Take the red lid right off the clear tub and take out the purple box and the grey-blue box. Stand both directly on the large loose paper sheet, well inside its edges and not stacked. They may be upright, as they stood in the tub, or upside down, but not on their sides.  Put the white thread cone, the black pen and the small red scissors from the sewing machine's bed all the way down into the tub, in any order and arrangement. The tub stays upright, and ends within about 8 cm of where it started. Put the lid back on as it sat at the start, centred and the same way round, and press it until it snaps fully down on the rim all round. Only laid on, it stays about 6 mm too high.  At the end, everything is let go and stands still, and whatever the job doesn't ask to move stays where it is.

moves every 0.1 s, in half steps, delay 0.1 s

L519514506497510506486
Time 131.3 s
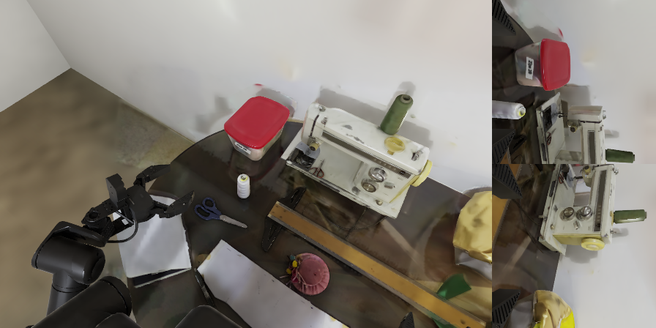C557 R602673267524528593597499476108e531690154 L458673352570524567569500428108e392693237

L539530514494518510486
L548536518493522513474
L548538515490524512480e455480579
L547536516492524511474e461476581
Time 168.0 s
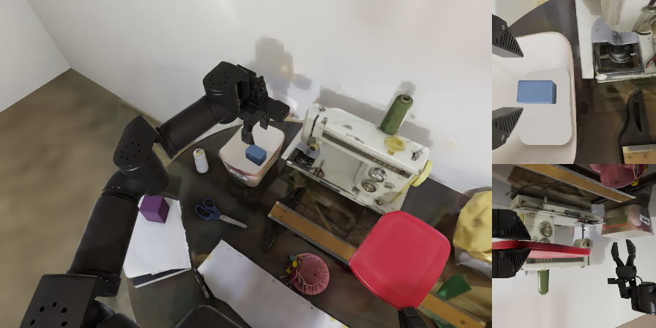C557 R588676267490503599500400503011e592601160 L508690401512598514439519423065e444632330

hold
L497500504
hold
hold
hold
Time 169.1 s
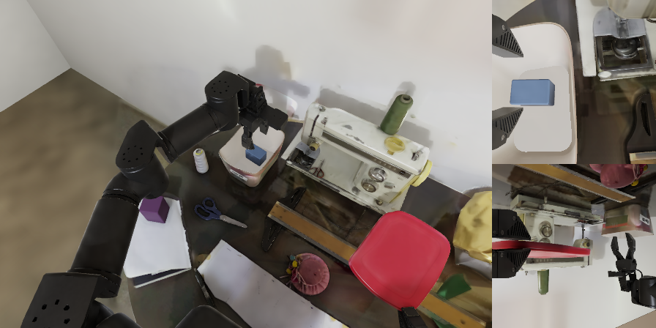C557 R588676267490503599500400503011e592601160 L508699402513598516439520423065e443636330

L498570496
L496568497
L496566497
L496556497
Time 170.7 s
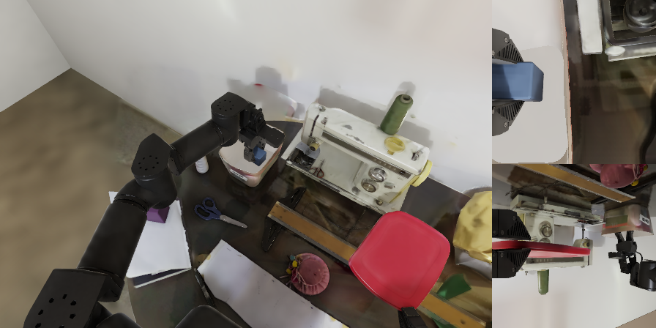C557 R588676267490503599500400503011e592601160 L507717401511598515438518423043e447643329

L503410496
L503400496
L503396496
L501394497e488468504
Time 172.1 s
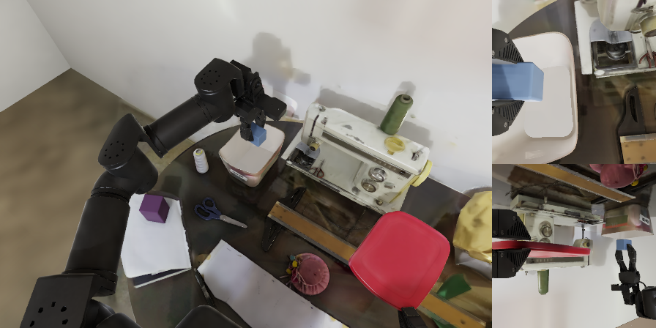C557 R588676267490503599500400503011e592601160 L505683397515598516438521424043e434632331

L484490430504518487490
L483490432505516488490
L481492433507516487490
L478494435505516488490
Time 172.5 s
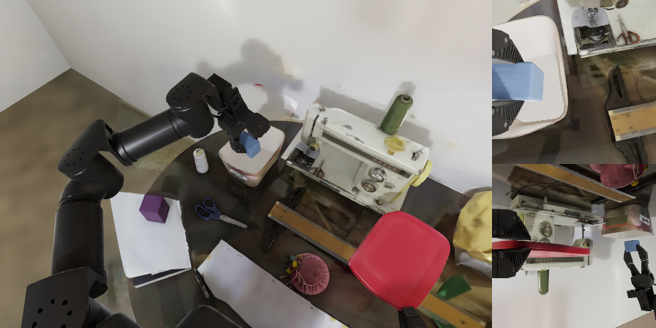C557 R588676267490503599500400503011e592601160 L500681383526595517433530433043e414635329

L472498438504516491490
L468504442503514494490
L463510445503514496490
L458516450501514502490
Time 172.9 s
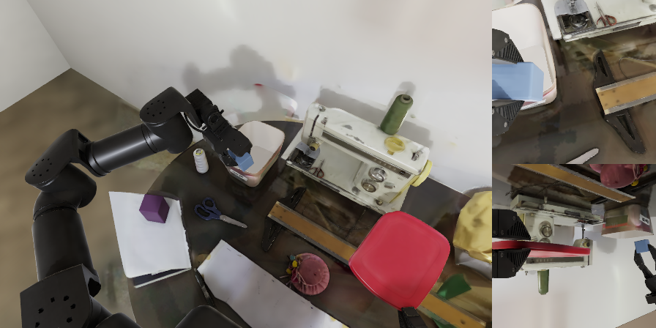C557 R588676267490503599500400503011e592601160 L494681371533593517428536440042e399636324

L456520453500514504490
L454522454500514504490
L452524455500514504490
L452524455500514504490
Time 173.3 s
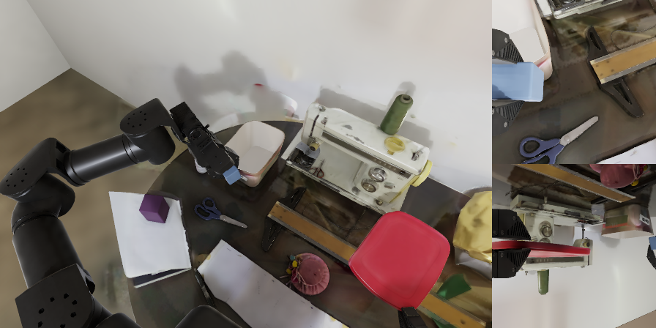C557 R588676267490503599500400503011e592601160 L484685362532594514422535448042e388636318

L452526455500512504490
L451526453500512504490
L453526452498514505490
L453526452498514505490
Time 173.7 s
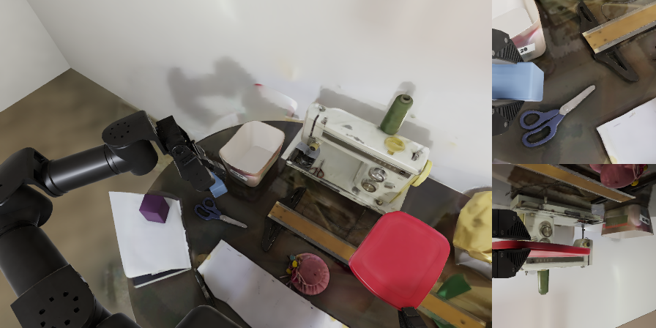C557 R588676267490503599500400503011e592601160 L474690353530595511416532455042e379635311

L452526455500514504490
L451526453500512504490
L451526453501512506490
L451526453501514506490
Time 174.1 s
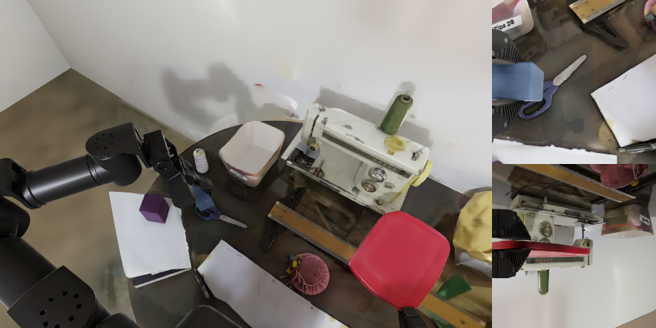C557 R588676267490503599500400503011e592601160 L464694344528596509412529463042e371633303

L452526455498514505490
L450526456498512505490
L452526455500512504490e475468456
L451526453500514504490e478464457
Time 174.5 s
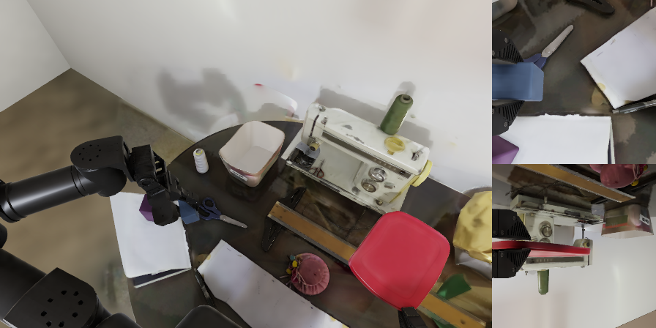C557 R588676267490503599500400503011e592601160 L454699335525597507408526472042e366630294

L449524454499514507490
L451524453498512505490
L451524453498512505490
L452528455498512505490
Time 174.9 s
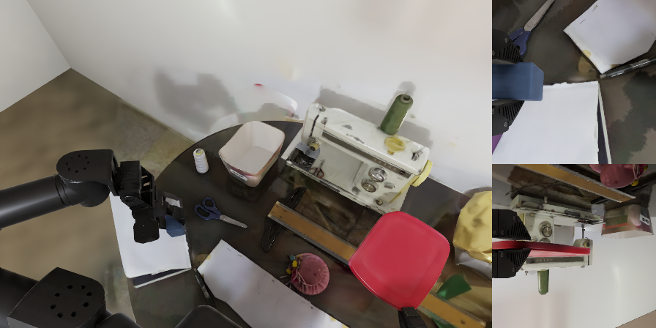C557 R588676267490503599500400503011e592601160 L444704326522597504404523481042e362624285

L459528460500510504490
L475520473499506503490
L484520481498506501490
L486526485
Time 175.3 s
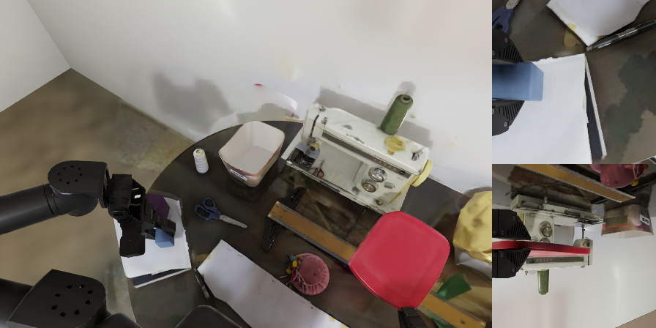C557 R588676267490503599500400503011e592601160 L437709320520598503403520487042e360620279

L486526485498502501490
L492518488e503488501
L496516493e503490505
L496516497
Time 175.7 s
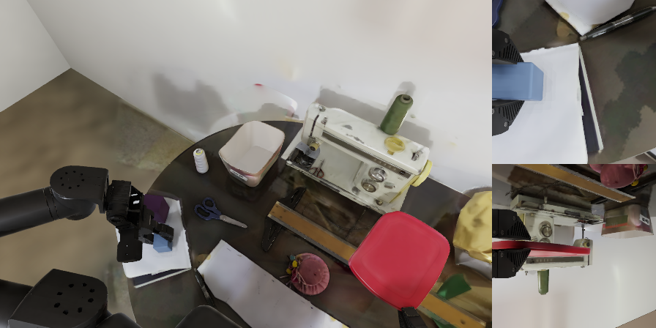C557 R588676267490503599500400503011e592601160 L435713318520598502403520488042e360619279

L499514498
L499514498
L499514498
L499516498
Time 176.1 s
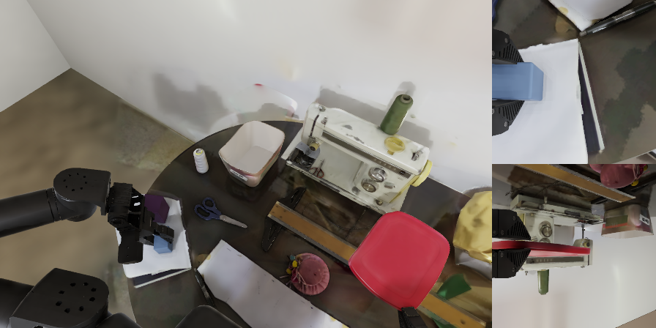C557 R588676267490503599500400503011e592601160 L434715317520598503403520489042e360619279

L499514498
L499508498498502501523
L500504500501502502523
L500502500501500502519
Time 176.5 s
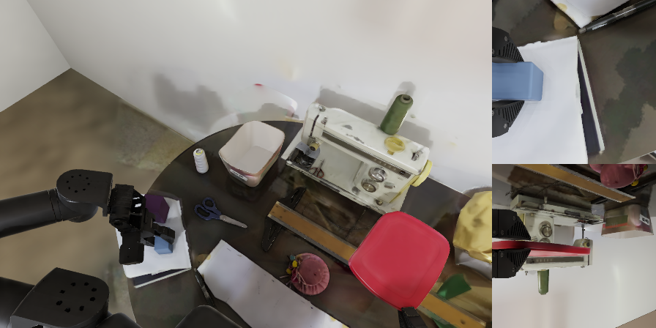C557 R588676267490503599500400503011e592601160 L434717317520598502403520489051e360619280

L499500498500500500508
hold
hold
hold
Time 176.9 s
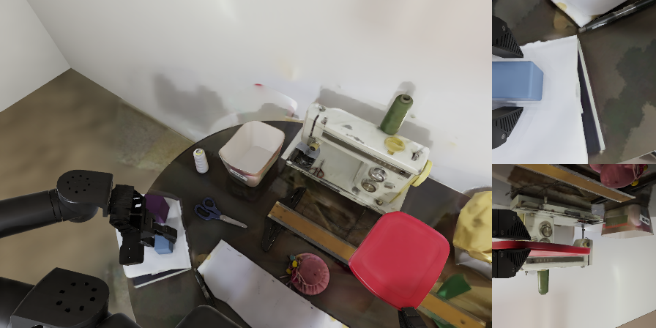C557 R588676267490503599500400503011e592601160 L434717317519598503403520489064e360619280

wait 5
L504468495498498501500
L507436492
L520434487497496499489
L529450478494494501489
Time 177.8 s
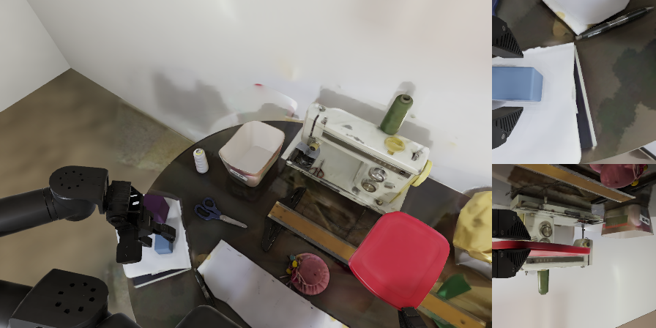C557 R588676267490503599500400503011e592601160 L435710315518598500403518487063e360618278

L539470466491492500476
L547484460489490501481
L548496453488488502486
L549502450487490500494e510506533
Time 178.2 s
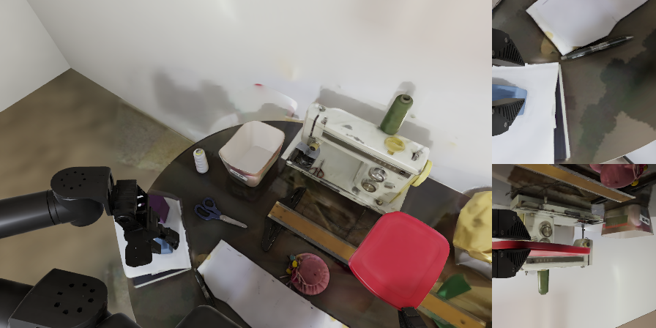C557 R588676267490503599500400503011e592601160 L443705308518598494404516477041e360619280

L548510448487490500500e514510540
L546516449486488503500
L547516447486488503500
L548516448485490501500
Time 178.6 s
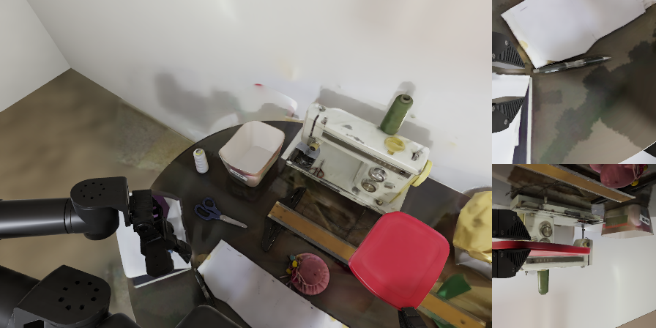C557 R588676267490503599500400503011e592601160 L452707298517598486407512466037e363623288

L547516447485490501500
L545518448486488503500
L527510466491494500500
L523508470491496500500
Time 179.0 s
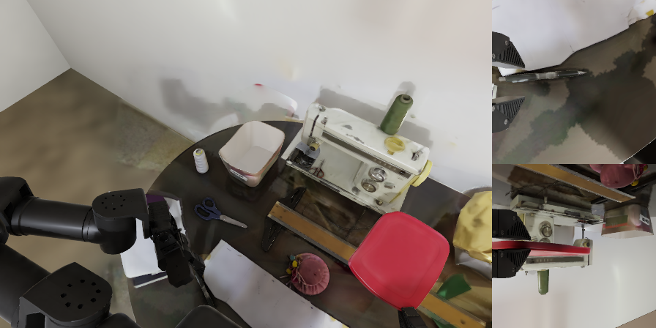C557 R588676267490503599500400503011e592601160 L461711289518596479410507457037e368631298

L526510468490492503500
L528510463491494500500
L516506478
L511504483494498501500
